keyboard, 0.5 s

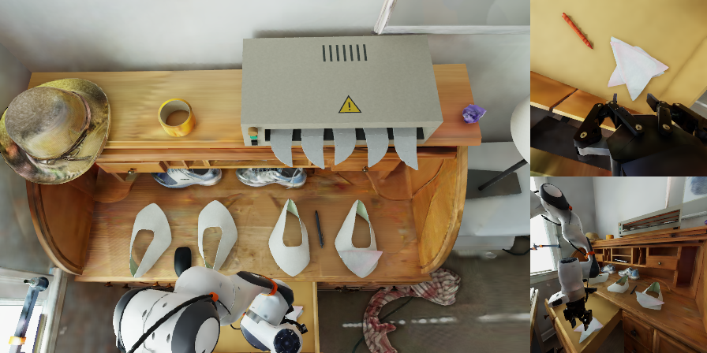R 42 1365 -89, 3 100 -1, 90 -2 43, 69. Camera 1435, -2 94 34, 100 2 0

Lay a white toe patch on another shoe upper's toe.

> d9 f17 s3 e2 j1 x1
